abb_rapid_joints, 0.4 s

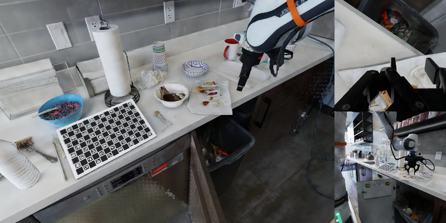R joints -21 10 13 -123 -2 139 -41, 582 -82 88, 10 -1 -99, -55 83 -6, 48. Camera 167 508 525, 66 -37 -65, -52 -85 -5
MoveAbsJ [-21.2,9.5,13.3,-123.1,-1.7,138.9,-41.2], vmax, fine, tool0;
g_MoveTo 48.5;

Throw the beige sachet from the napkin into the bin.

MoveAbsJ [-19.3,24.7,14.4,-100.9,-5.3,128.0,-48.0], vmax, fine, tool0;
g_MoveTo 48.7;
